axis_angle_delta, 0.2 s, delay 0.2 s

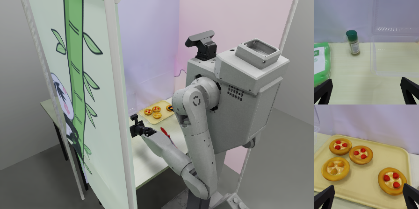R 498 -188 118, 88 20 -43, 25 -97 7, 89. L 455 241 150, 93 0 -36, -1 -100 -1, 89. Camera -568 875 1149, 63 -53 -56, -65 -76 0

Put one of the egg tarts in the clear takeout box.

right position: 4.6 4.1 -1.9; rotation: -0.34 0.35 0.87 11.5; gripper: 8.9
